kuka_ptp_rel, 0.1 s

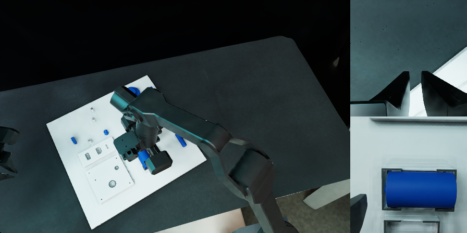R joints 37 123 101 -65 -11 -71, 321 31 68, -7 19 -98, 95 31 -1, 77. L joints 25 114 101 -86 9 -36, 321 370 129, -6 -21 -98, 89 -46 4, 8. Camera 20 -1 807, 47 -10 -88, -23 -97 -2

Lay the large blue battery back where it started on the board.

R: PTP_REL {A1 0.05, A2 -0.10, A3 -1.04, A4 1.25, A5 0.13, A6 0.09}
R: GRIP(76.4)
L: GRIP(41.5)
